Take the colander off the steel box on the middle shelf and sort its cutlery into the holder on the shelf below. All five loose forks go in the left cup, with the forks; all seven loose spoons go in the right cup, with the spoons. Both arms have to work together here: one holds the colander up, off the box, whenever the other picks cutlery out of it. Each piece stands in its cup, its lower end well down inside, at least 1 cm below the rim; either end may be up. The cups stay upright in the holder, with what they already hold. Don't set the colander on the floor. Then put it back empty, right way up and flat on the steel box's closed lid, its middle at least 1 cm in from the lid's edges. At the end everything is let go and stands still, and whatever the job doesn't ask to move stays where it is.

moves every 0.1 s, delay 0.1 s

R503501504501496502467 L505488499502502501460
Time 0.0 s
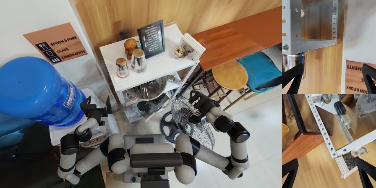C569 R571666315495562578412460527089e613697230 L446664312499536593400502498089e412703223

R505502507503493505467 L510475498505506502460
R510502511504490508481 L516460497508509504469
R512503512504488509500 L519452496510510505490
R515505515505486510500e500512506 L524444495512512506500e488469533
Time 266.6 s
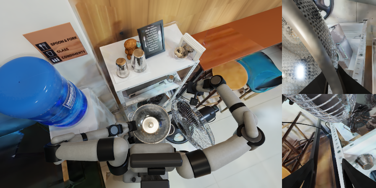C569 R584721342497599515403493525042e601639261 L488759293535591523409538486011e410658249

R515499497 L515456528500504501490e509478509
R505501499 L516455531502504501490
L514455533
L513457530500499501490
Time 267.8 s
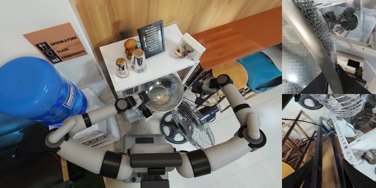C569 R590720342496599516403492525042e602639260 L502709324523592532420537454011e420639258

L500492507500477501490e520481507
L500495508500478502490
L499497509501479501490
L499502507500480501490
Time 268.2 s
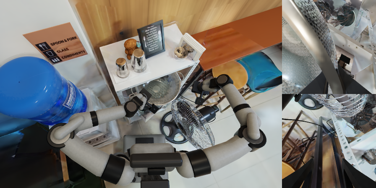C569 R590720342496599516403492525042e602639260 L502708326510593536438534430011e426634262

L498503506500482501490e519493516
L499502505500484501490e519492514
L496500507501484501490
L495499508501486500490
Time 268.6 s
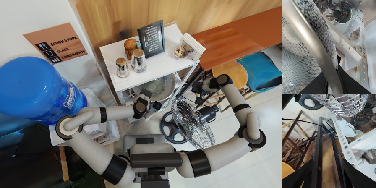C569 R590720342496599516403492525042e602639260 L501710326499593536457532416011e432632269

L496499507500488500490
L495500507500488500490
L496499507501490499490
L497498506501492499490e508496503
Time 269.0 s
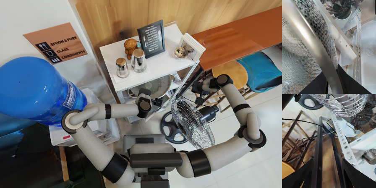C569 R590720342496599516403492525042e602639260 L500710328493593535471532410011e436633274

L497500506501495500490e507494500
L497499506
L498501504
L497502504
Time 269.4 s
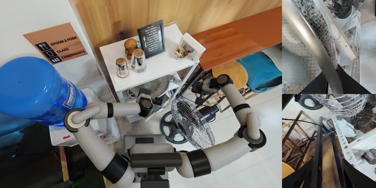C569 R590720342496599516403492525042e602639260 L500711328492593535475532409011e438633275

L497502503
L497501503
L497501503e503496498
L496501503e502496497
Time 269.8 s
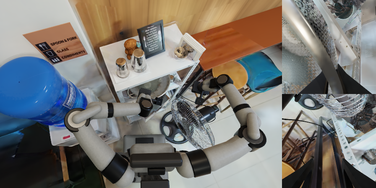C569 R590720342496599516403492525042e602639260 L500711328492593536475533409011e438633275

L497499503
L498499502
L498501501
hold
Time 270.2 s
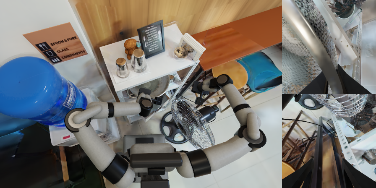C569 R590720342496599516403492525042e602639260 L499711329491593536475533409011e438632275

hold
hold
hold
L500500500499500500534
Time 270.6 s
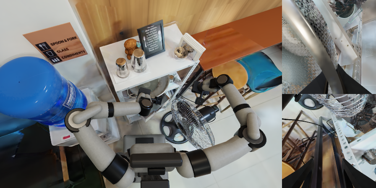C569 R590720342496599516403492525042e602639260 L499711329491593536476533409011e438632275

L500500500500500500534
L500500499500500500527
L500501499500500500507
hold
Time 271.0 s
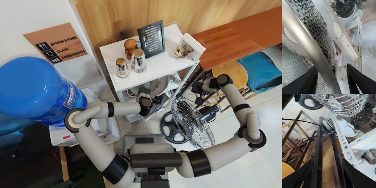C569 R590720342496599516403492525042e602639260 L499711330491593536476533409043e439632275

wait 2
L499497498
L499495496501501502500
L498490495
L497486495
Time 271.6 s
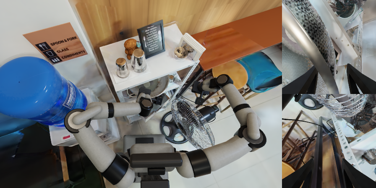C569 R590720342496599516403492525042e602639260 L500710329491592537474534409043e439631273

L497482495
L499479494e502484479
L503476491e503482477
L502474492500500500500
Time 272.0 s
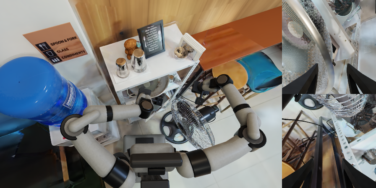C569 R590720342496599516403492525042e602639260 L499703326490592537474533409043e439626268

L501477492
L504479491499501500500
L503489494
L501496499
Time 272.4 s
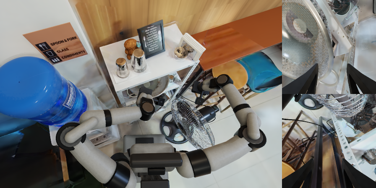C569 R590720342496599516403492525042e602639260 L500695323489593536475532409043e440622261

hold
hold
hold
hold
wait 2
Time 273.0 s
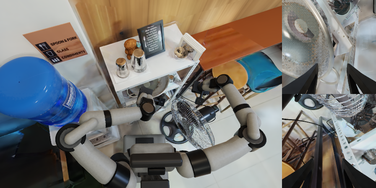C569 R590720342496599516403492525042e602639260 L500694322490593536474532409043e440621260

hold
hold
hold
hold
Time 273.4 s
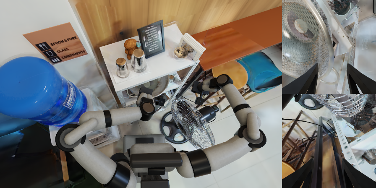C569 R590720342496599516403492525042e602639260 L500694322490593536474532409043e440621260

hold
hold
hold
hold
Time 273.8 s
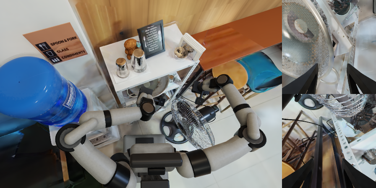C569 R590720342496599516403492525042e602639260 L500694322490593536474532409043e440621260

done
